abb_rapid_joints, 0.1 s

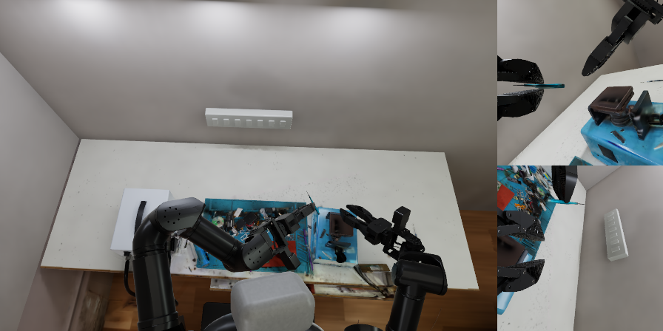R joints 2 -26 -29 -127 -27 69 51, 462 -291 232, 67 61 -42, 52 -79 -31, 31. L joints 77 163 53 -129 -5 61 3, 458 -163 268, 63 -69 -35, 9 51 -86, 7. Camera 65 32 1353, 45 3 -90, 5 -100 -1
T_ROB_R: MoveAbsJ [2.0,-26.4,-29.0,-127.1,-26.9,69.2,50.9], vmax, fine, tool0;
T_ROB_R: g_MoveTo 30.9;
T_ROB_L: MoveAbsJ [76.7,163.3,53.3,-129.0,-5.3,61.4,2.8], vmax, fine, tool0;
T_ROB_L: g_MoveTo 7.0;

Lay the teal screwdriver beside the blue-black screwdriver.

T_ROB_R: MoveAbsJ [0.2,-24.8,-24.9,-133.3,-33.2,73.4,49.7], vmax, fine, tool0;
T_ROB_R: g_MoveTo 32.3;
T_ROB_L: g_MoveTo 0.0;
